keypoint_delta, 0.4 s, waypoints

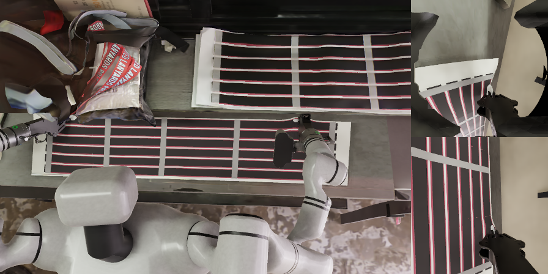R 234 1070 360, 3 78 62, 4 -62 78, 8. L -509 1069 384, 51 68 53, 3 -63 78, 8. Camera 1147, -5 96 28, 100 6 0

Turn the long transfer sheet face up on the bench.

R500521510501505491500518479 L502522509499518481499505492
